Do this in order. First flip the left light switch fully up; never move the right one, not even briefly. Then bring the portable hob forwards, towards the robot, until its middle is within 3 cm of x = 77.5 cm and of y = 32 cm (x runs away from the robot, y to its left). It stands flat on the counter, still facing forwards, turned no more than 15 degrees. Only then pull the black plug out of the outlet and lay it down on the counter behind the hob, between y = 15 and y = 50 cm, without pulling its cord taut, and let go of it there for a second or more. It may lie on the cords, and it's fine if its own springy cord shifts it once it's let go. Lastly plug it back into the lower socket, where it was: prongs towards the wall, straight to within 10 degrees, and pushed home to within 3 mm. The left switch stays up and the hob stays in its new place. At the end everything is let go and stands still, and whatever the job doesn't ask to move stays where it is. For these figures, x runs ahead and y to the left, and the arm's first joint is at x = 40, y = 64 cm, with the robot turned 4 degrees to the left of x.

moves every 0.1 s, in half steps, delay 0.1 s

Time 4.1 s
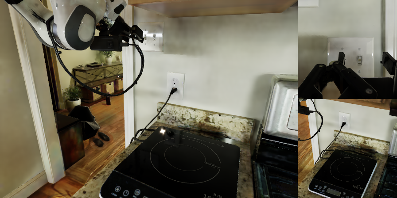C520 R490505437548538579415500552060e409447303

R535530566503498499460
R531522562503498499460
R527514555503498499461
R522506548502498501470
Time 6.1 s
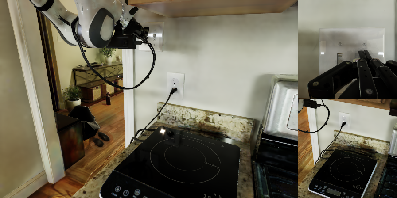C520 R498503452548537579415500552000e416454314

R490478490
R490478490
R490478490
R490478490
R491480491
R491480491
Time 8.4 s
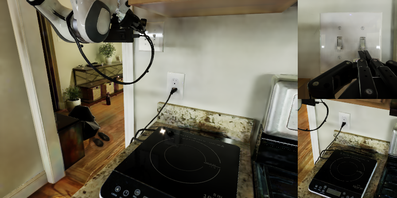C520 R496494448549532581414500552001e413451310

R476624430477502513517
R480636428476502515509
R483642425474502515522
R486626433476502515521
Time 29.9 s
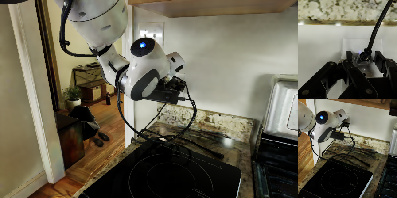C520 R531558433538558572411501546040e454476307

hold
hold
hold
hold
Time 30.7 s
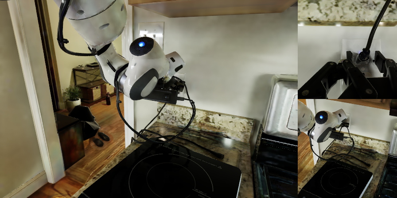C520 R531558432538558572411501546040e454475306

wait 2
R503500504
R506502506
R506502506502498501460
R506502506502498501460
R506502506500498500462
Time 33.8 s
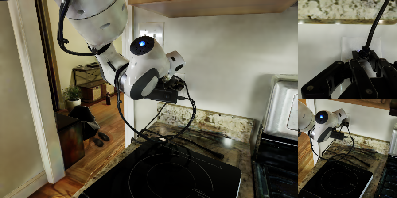C520 R531557433538558573411500546021e455475305

R475508446
R471514435496504503490
R470520425493506505490
R474534421484516514490
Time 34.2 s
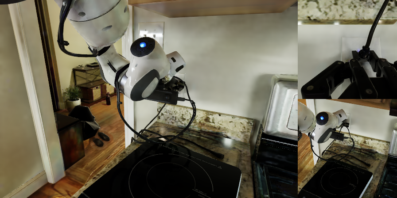C520 R530557432537557574411499545021e455475304

R481546422473524524490
R491554432467532532490
R497538451467536532490
R499518468470538531490
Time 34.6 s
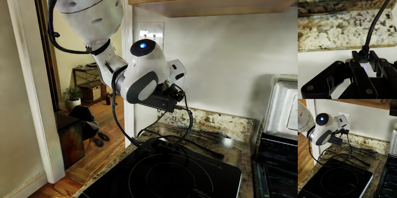C520 R530568422535570562415495553021e451472306

R505508478472540531490
R510508481474540532490
R515514481477540531490
R517520482477540531490
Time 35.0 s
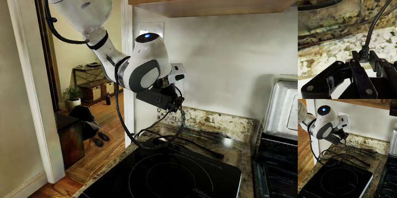C520 R529575418531585543426493567021e442469316

R519524485477540531490
R520530492476540532490
R521534500476538532490
R523538503475538530490
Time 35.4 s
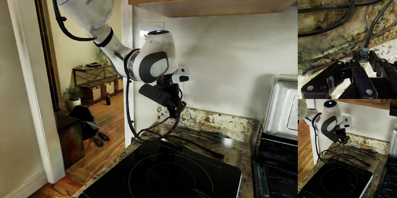C520 R531581413521595524441493580021e441473321

R524538506475538530490
R525538509476536528490
R525534513479534527490
R521524520485528519490
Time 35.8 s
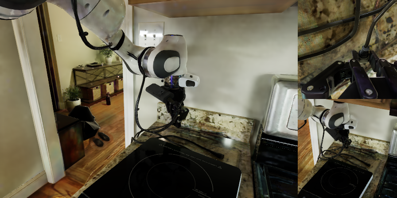C520 R533588409508600506456498590021e445483327

R518520526491522513490
R512516529495516509490
R508510527498514508490
R504504527501512507490
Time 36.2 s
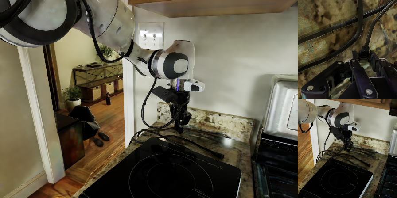C520 R535594408500600497465503594021e449494330

R502502526503508504490
R500502525505506503490
R499504522505506503490
R498500521505506503490
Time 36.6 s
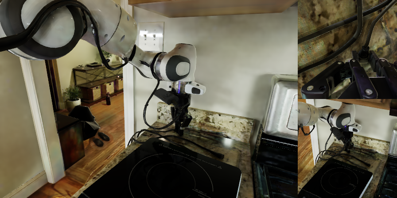C520 R536596408499600495466504594021e450499332

R498500521506506501490
R498500521506506501490
R498500521506506501490
R498500521506506501490
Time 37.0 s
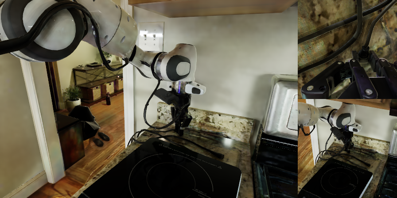C520 R536596408499600495467504594021e450500332

R498500521506506501490
R498500521506504501490
R497500519
R497498514
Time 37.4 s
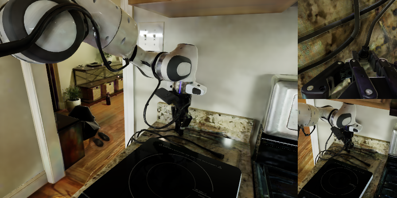C520 R536596409497600497469502595021e451501332

R497500510
R497500505
hold
hold
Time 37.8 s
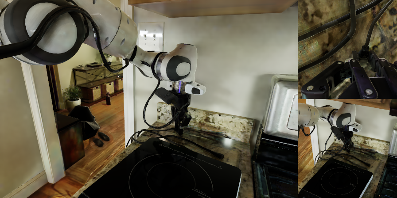C520 R535596411498600498469501595021e450502332

hold
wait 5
R499500497500500500526
R499498497500500500526
R499498497500500500526
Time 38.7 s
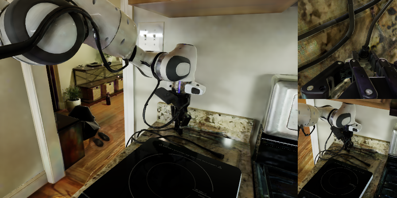C520 R535596411498600498469501595024e450502332

R498498495498500499519
R500494496498500499511
R501492494
R501492494
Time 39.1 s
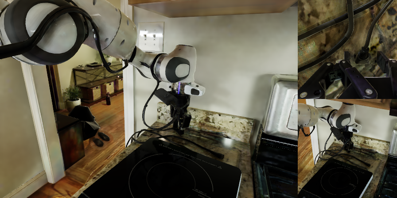C520 R535597412498600499469501595047e450502333

R501492494
R500492496
R500494496
R498496495
R498498495
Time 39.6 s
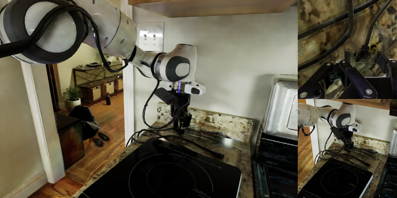C520 R536596412498600499469501595047e450502332

R498500495
R497502496
R499506497
R499506497
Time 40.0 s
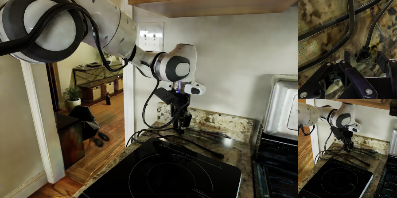C520 R535596411498600498469501595047e450501332

R501506498
R503506499
R504504502
R504502502
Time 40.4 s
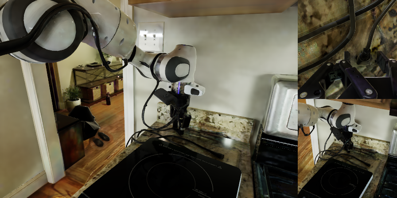C520 R535597411498600498469501595047e450501332

R504502502
R504502502
R504502500
R504502500
R504502502
R504502502
R504502502
R503502504
R503502504
R503502504
R504504505504498493500
R504504505507498483500
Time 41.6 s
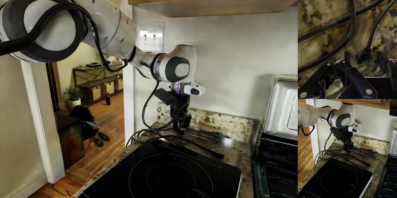C520 R535597411499600498469502595047e450501333

R501506503507496479500
R492500494506496476500
R486494488504498484460
R483488482502500492460
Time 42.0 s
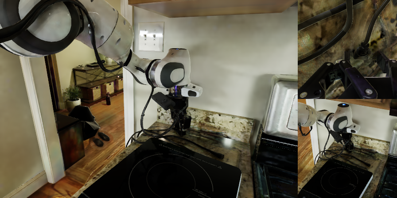C520 R538599414510599503467501594046e448498333

R484486480498500499460
R490488481497500501464
R491490486499500502472
R492494489499500502479
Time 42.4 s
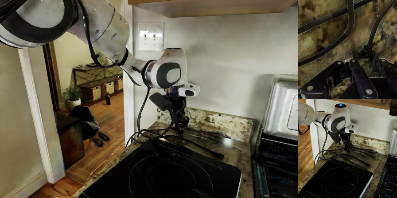C520 R537599413513599503467501594022e446493333

R493494492500500500479
R496494495500500500479
R496496498
hold
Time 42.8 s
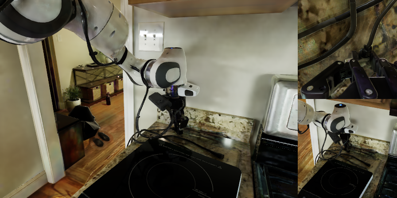C520 R536598411512599503467501594022e445492332

hold
hold
R503484504
R503468504
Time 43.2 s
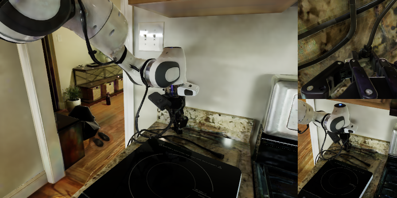C520 R535598411512599503467501594022e445491332

R499452506507490490490
R492442507514480482490
R483438507521470477490
R473438504522466476490
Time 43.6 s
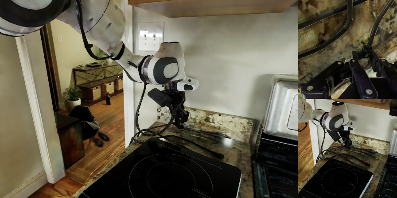C520 R537591414519598509463499593022e443486331

R466438500523462474490
R463438501523462474490
R462440503525460475490
R465438502525460475490
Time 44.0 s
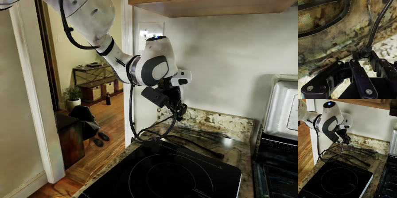C520 R534583416531592525447495585022e439476326

R470438500526462473490
R476436498526462473490
R479436500526462473490
R481434501524464472490
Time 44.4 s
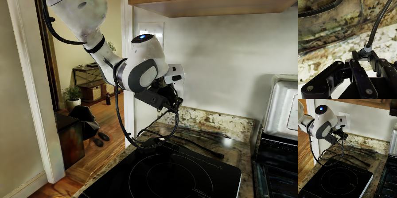C520 R530574418537582543431493572022e439469318

R487432502525464470490
R490432506526464468490
R495436509528464469490
R505440512528466469490
